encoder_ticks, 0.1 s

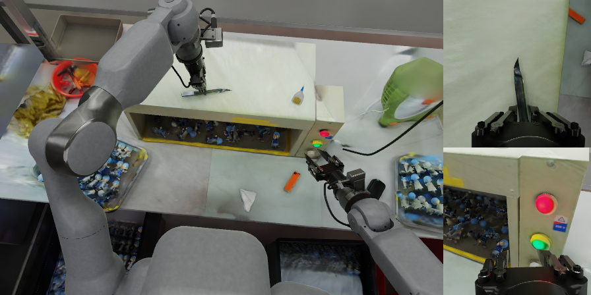R joints -35 -21 -20 125 92 -3 -2, 468 -319 149, 78 34 -53, 40 -92 0, 46. L joints 105 85 -62 -57 -80 28 79, 582 42 291, 2 -17 -98, -99 -11 0, 16. Camera 51 -46 1124, 39 2 -92, 9 -100 1
1644,1803,1822,3475,3089,2019,2028,46,3239,3015,1338,1402,1143,2365,2942,16

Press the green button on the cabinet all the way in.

1644,1810,1828,3470,3092,2011,2027,45,3239,3015,1338,1402,1143,2365,2942,0
